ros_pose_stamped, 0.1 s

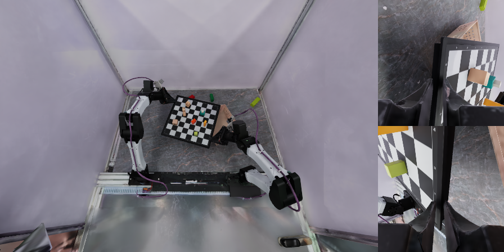R 214 -114 148, 44 69 -58, -10 -60 -79, 11. L 501 136 169, 41 -78 -46, -15 -56 82, 10. Camera -157 4 982, 49 3 -87, 1 -100 -3
right_pose: {position: {x: 0.2137, y: -0.1140, z: 0.1480}, orientation: {x: -0.877, y: 0.142, z: -0.182, w: 0.422}}
right_gripper: {position: 0.0106}
left_pose: {position: {x: 0.5014, y: 0.1359, z: 0.1688}, orientation: {x: 0.854, y: 0.036, z: 0.223, w: 0.468}}
left_gripper: {position: 0.0104}

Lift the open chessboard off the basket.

right_pose: {position: {x: 0.2178, y: -0.0709, z: 0.1533}, orientation: {x: -0.855, y: 0.197, z: -0.233, w: 0.419}}
right_gripper: {position: 0.0000}
left_pose: {position: {x: 0.4847, y: 0.1962, z: 0.1532}, orientation: {x: 0.862, y: 0.039, z: 0.198, w: 0.465}}
left_gripper: {position: 0.0000}
